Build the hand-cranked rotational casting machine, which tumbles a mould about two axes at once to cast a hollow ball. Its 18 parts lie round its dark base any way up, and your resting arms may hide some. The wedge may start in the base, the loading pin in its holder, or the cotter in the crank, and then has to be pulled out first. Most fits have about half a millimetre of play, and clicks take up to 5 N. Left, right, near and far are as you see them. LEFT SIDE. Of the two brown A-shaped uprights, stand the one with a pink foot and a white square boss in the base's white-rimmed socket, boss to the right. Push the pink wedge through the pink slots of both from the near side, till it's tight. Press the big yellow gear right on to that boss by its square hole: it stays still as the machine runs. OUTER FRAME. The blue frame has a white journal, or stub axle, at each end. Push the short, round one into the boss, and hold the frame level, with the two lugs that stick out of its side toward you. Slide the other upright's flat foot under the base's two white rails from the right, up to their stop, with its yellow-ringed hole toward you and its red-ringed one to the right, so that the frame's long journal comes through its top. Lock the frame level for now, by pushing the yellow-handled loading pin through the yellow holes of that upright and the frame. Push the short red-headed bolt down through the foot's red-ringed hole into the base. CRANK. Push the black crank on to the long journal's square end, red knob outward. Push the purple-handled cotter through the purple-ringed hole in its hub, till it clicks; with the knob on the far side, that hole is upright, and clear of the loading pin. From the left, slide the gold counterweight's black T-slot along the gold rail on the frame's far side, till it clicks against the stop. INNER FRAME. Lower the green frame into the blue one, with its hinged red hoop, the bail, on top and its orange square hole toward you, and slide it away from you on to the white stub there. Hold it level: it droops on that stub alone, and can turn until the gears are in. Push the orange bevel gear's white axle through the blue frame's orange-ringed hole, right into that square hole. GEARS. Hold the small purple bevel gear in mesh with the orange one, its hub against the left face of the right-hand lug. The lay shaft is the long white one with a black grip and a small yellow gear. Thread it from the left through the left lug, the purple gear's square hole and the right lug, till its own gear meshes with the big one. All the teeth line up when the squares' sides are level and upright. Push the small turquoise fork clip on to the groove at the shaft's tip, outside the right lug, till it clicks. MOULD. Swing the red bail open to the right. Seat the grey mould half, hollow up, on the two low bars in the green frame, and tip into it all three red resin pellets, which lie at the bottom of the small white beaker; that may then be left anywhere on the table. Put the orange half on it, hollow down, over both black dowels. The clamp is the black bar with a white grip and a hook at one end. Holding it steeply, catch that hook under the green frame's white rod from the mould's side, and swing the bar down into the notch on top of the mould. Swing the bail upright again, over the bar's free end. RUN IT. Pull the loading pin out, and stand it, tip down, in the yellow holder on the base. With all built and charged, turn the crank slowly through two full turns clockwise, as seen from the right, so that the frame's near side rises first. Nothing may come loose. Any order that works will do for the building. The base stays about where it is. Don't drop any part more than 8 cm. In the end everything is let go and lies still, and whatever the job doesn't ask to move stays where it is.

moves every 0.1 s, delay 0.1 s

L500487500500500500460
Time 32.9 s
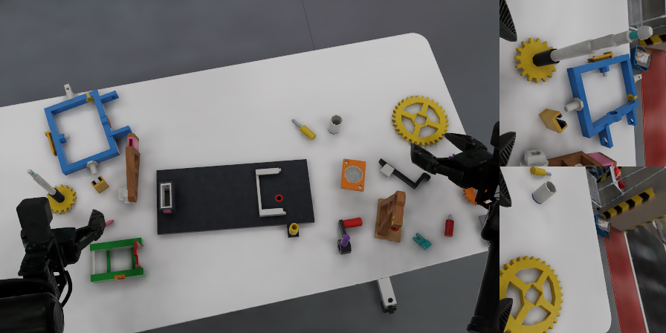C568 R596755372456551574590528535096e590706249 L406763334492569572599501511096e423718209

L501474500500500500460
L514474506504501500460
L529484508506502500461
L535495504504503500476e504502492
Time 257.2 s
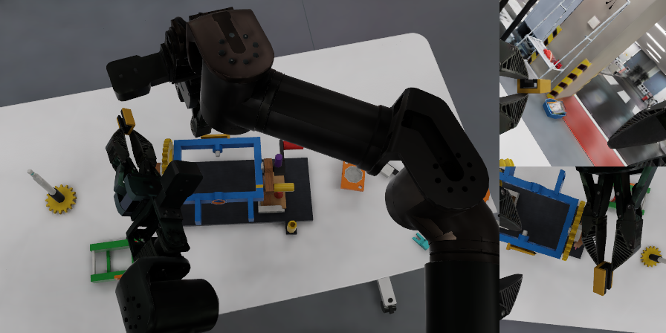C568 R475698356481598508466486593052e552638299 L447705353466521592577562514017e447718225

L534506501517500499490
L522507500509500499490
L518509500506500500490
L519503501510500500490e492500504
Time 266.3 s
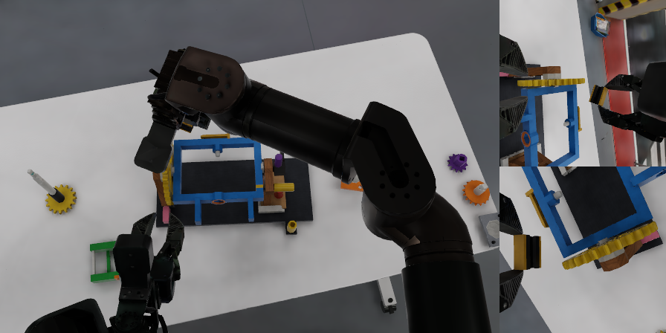C568 R470722367493595529406484531040e544646299 L460718317502555583600498499025e435720207

R502502502 L492501500495503499500
R501503504503494496490 L488502499491506498500
R499508506505487493490 L482502500485507493500e418483539
R498511505505484491490 L470502505480504489500e392470540
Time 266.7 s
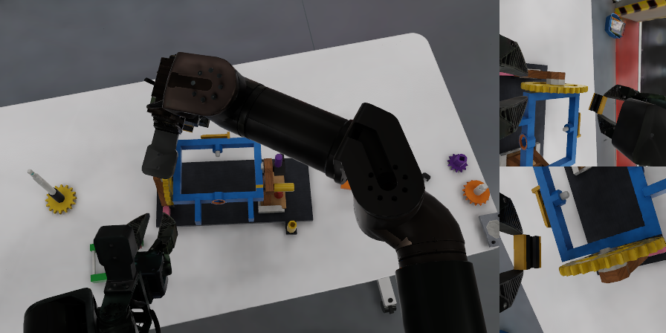C568 R469724368495595532402488519040e541646298 L459718316506560580600490500025e437719213

R501515503504486491490 L464504508477501488500e393459537
R500519500504487492490 L463506510476499489500e414454534
R501522496502493495490e498515499 L466504515480497493500
R501523493e503518499 L477503514483498493500
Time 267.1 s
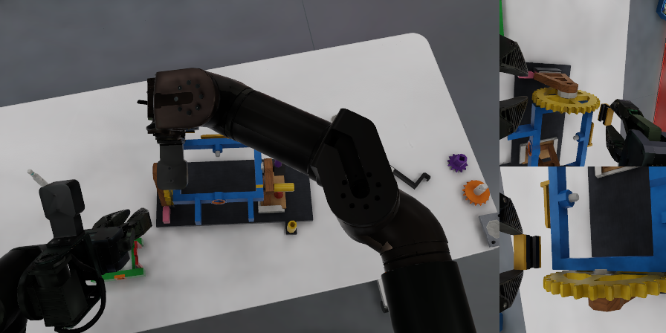C568 R469730369499592538400499498040e536647297 L449719319520578560596473503025e405707224

R499516492 L486501510490499496500e473473514
R500506497 L487501509493499497500e474473510
L488502507492499497500
L487502509492498497500
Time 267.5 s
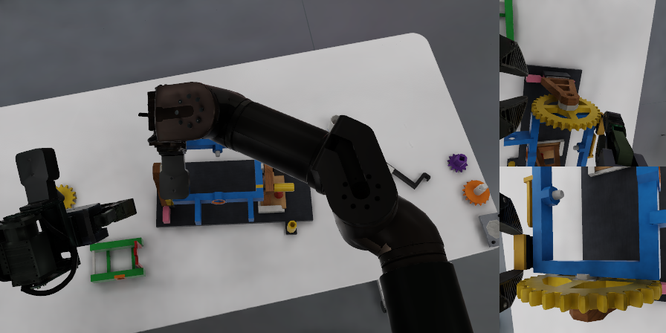C568 R469735367499593537400500497040e536651297 L444719322526584548594466508025e394696230

L490502507493499497500e484476510
L492502505495499498500e482475506
L490501505496499500500
L494501504496500499500
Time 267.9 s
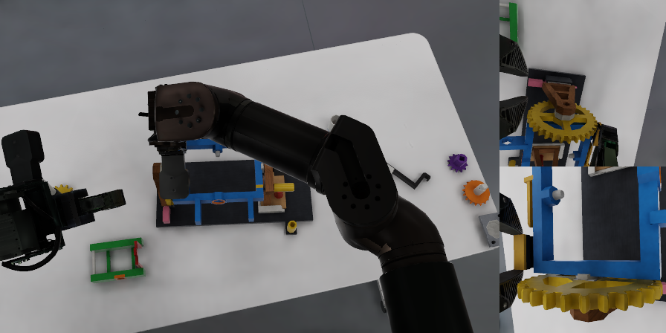C568 R469735367499593537400500498040e536651297 L440719324529587541592463513025e388688234

L493501505496500499500
Re503506500 L493501505497499499500e488479505
Re503506500 L495501504e486478501
R498502498 L494501501
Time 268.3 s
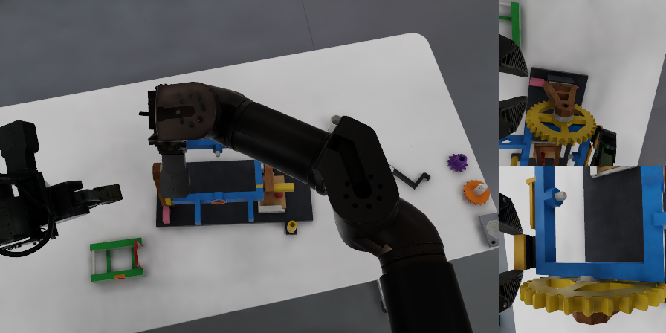C568 R469735367499592538400500498040e537652297 L438719326531588537591461514025e386683236

hold
hold
hold
hold
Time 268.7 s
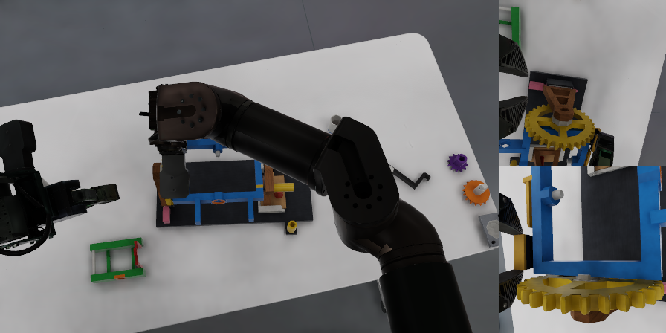C568 R469735367499593537400500498040e536652297 L437720326531588536591462515025e384680235

hold
hold
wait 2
R502501499
R504502497501500500490
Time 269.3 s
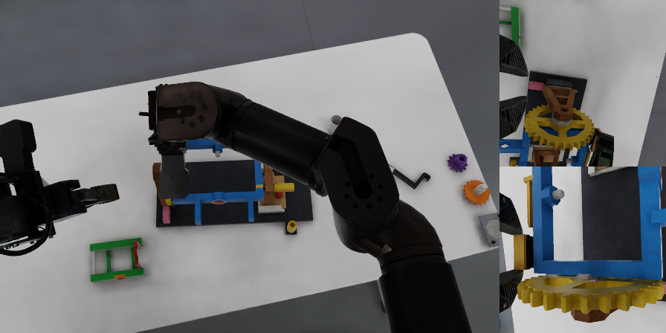C568 R469735367499593537400500498040e537653297 L437720326531588536591462515025e384680235

R505503497502500500490
R504503497
R503502498
R503501499
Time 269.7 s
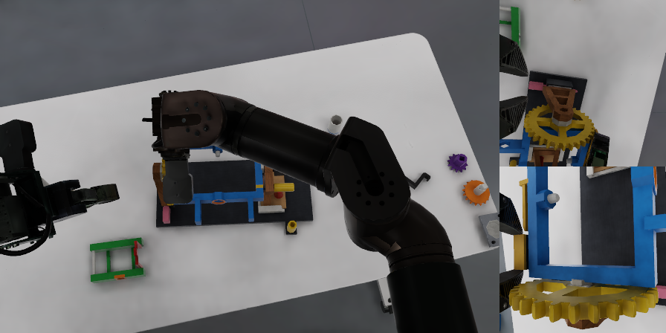C568 R470736366499592539400500498040e540653298 L437720326531588537591462515025e384680235

R503501499
R504501500
R504501500
R504501499
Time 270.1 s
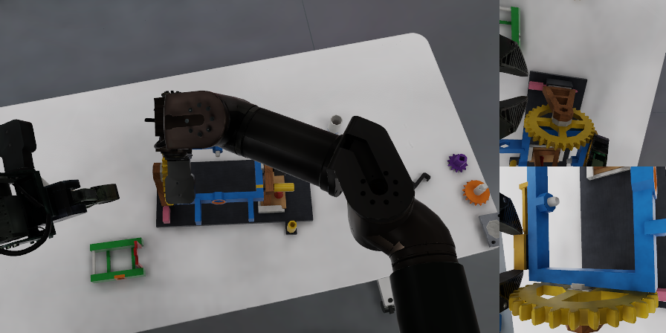C568 R471736366499592539400500498040e541653298 L437720326531588537591462515025e384680235

R503501499
R503501500
R504501500e504506500
R504501499e505506500
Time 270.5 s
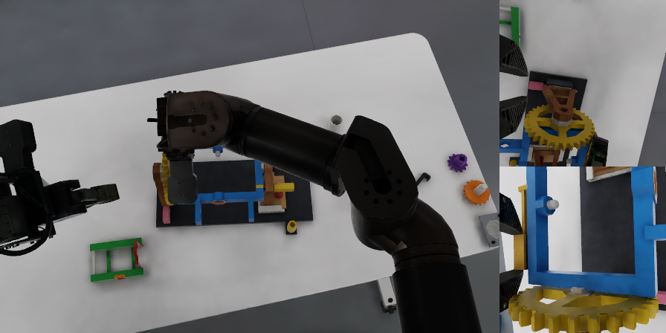C568 R472736366499592539400500498040e542653298 L437720326531588537591462515025e384680235

R502501499
R502500500
R503500500
R504500499
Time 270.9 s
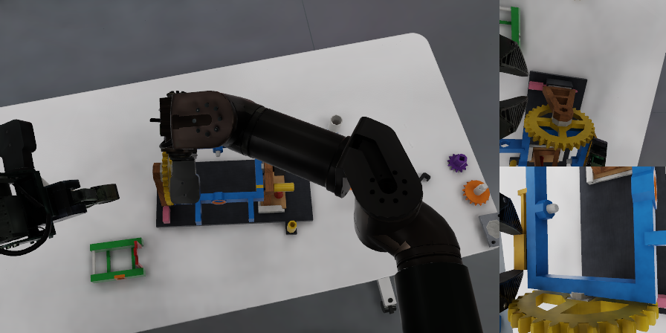C568 R473736366499592539400500498040e544655298 L437720326531588537591462515025e384680235

R503500499
R503500500
R505500500
R508500500
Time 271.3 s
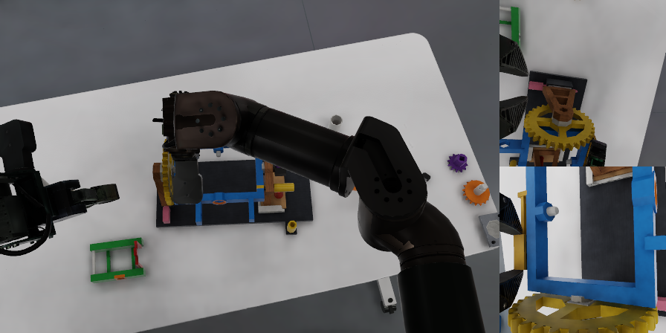C568 R474736366499592539400500498040e545654298 L437720326531588537591462515025e384680235

R507501500
R507501500
R507501499
R507501500
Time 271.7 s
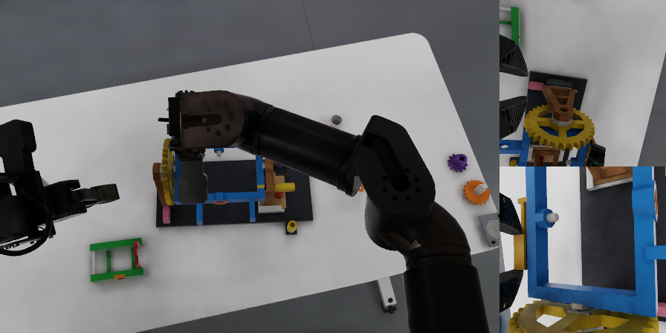C568 R477736366499592539400500498040e547654299 L437720326531588537591462515025e384680235

R506500500
R506500500
R504500500
hold
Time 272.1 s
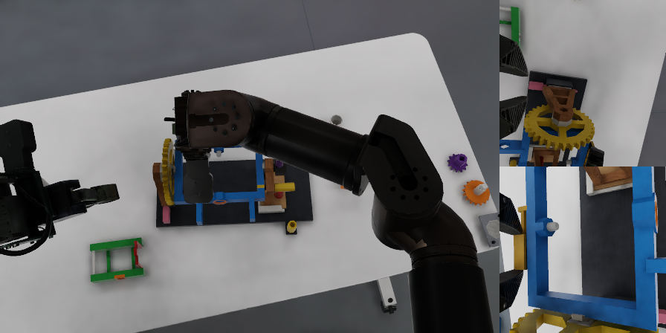C568 R479736366499592539400500498040e549654299 L437720326531588537591462515025e384680235

hold
hold
R501500500501500499514
R501500500501500499505
hold
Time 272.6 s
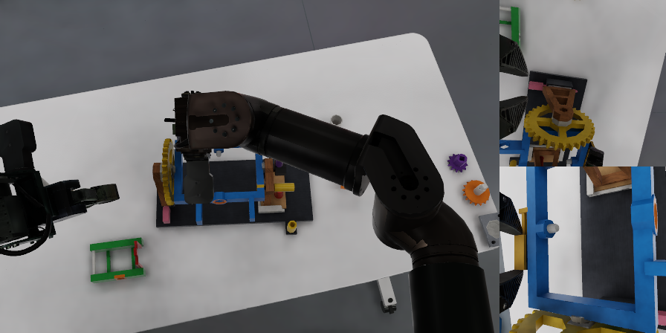C568 R479736366499592540400500498043e550654299 L437720326531588537591462515025e384680235

hold
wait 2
R500495498
R499491496
R502495498500500501518
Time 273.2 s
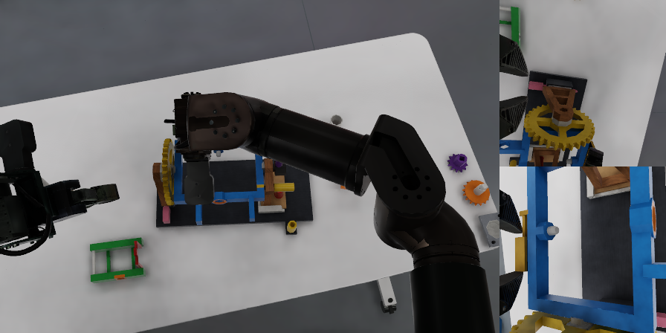C568 R479735366500592540400501498045e550654299 L437720326531588537591462515025e384680235

R507501501500500501518
R511506503499500500531
R509508502499499500523
R506507501500500500515
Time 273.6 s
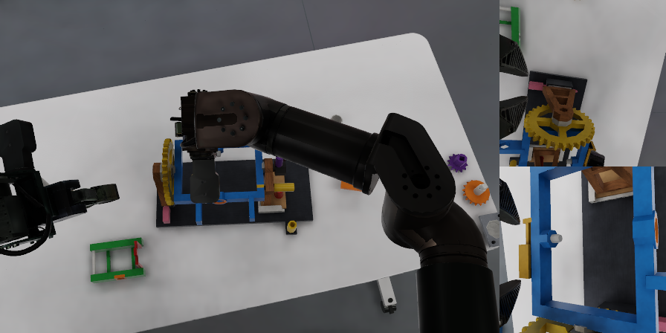C568 R482735366499592540400500498069e553654299 L437720326531588537591462515025e384680235

R505506500500500500511
R502506499499499500506
R501507501
R500508502
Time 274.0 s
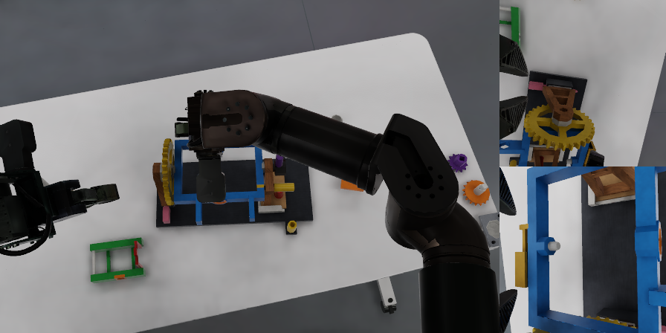C568 R484737367499592540400500497083e554654299 L437720326531588537591462515025e384680235

R499507500
R499507500
R499508501
R499506500
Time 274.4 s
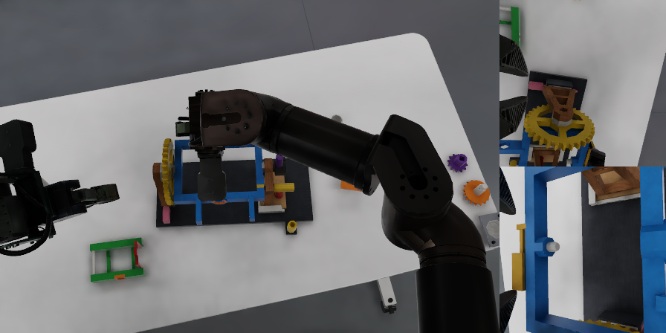C568 R484739368499592540400500497083e553655299 L437720326531588537591462515025e384680235

R499504499
R499502499
R499502498
R499502498
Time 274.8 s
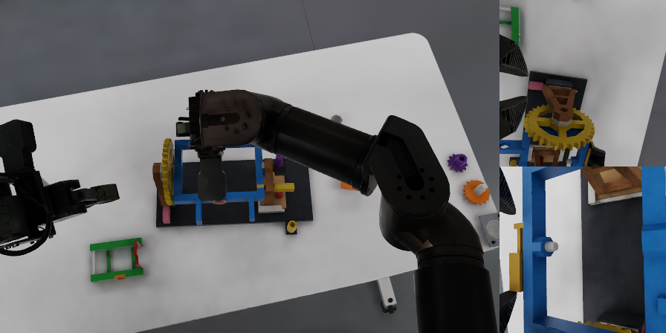C568 R484740368499592539400500497083e552655299 L437720326531588537591462515025e384680235

R499502498
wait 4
R503500500
R506500500
R505500501
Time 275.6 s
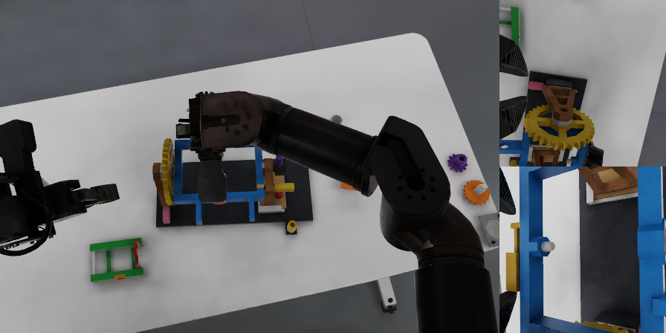C568 R484740368499592539400500497083e553656299 L437720326531588537591462515025e384680235

R506500501
R508499501
R507499501
R507499501
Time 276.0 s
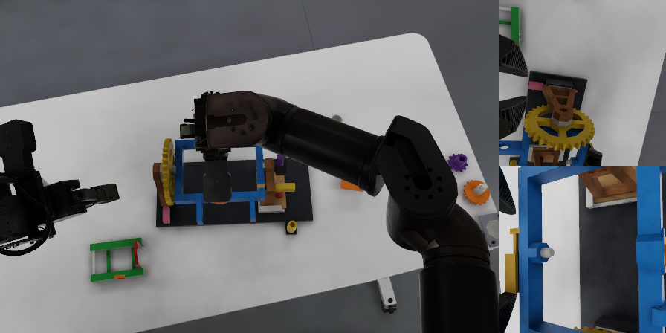C568 R486740368499592539400500497084e555655299 L437720326531588537591462515025e384680235

R508499501
R507499502
R507499502
R509499502
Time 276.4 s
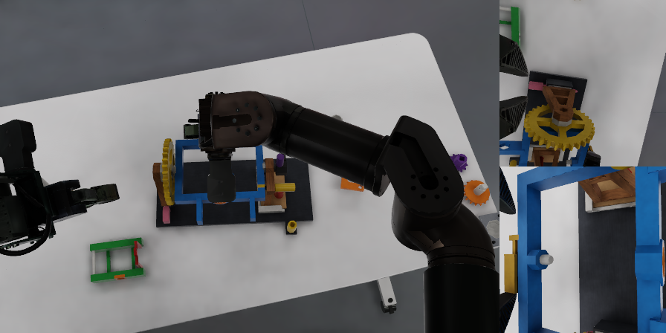C568 R488740368499592539400500496084e556655299 L437720326531588537591462515025e384680235

R508499502
R508499502
R510499502
R508499502
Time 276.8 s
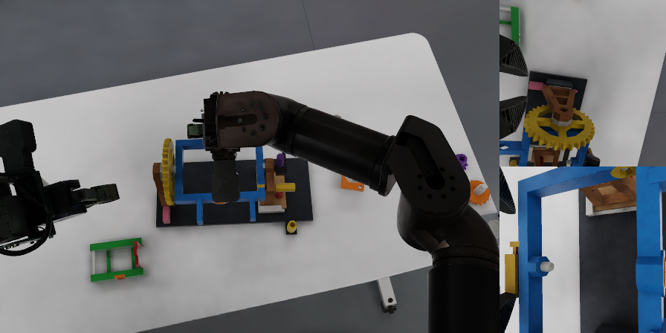C568 R490740368498592539400500496084e558655299 L437720326531588537591462515025e384680235

R505499502
R502499501
R502499501
R502499501
R502499501
R502499501
hold
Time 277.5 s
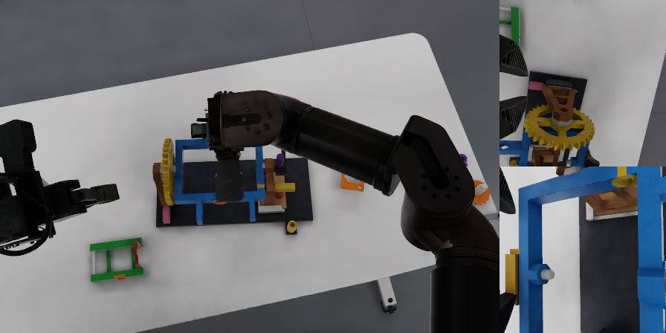C568 R491740368499592539400500497084e559655299 L437720326531588537591462515025e384680235

hold
hold
R498493498
R496485494
R497476490
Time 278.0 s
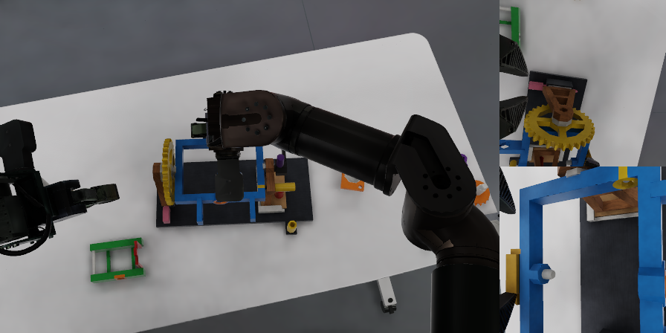C568 R491738367500592539400501497084e560654299 L437720326531588537591462515025e384680235

R497470487
R496475490
R495482493
R497492496
